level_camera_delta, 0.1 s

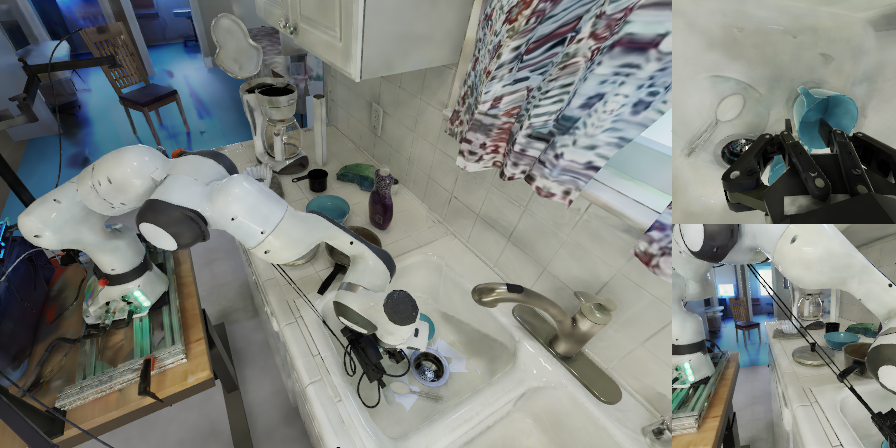R 133 863 429, 2 97 26, -51 -22 83, 38. Camera 739, 0 68 73, 100 0 0

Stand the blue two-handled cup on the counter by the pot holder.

R508512501499501497499
